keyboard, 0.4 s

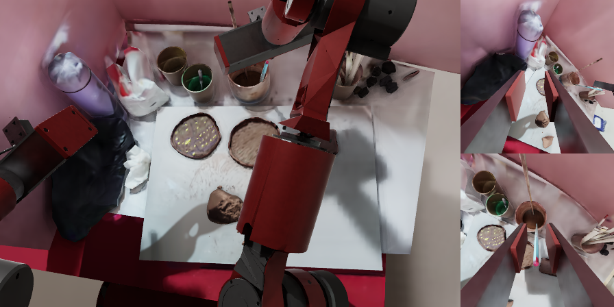R -1 545 353, -14 92 36, 94 1 35, 23. L -272 463 186, 0 75 66, 81 -39 44, 23. Camera 731, -10 95 31, 99 10 0

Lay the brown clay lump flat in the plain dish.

R> d2 r56 s10 k1 z59 L> x1
